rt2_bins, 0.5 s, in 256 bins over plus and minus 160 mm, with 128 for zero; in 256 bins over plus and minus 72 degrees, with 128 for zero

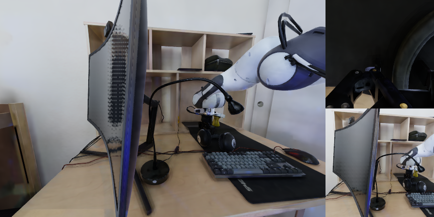R 784 -29 17, 0 1 -100, -99 -17 -1, 58. Camera 125 382 342, 97 -15 -17, -16 -99 0

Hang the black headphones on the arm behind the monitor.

0 128 130 129 128 128 129 88
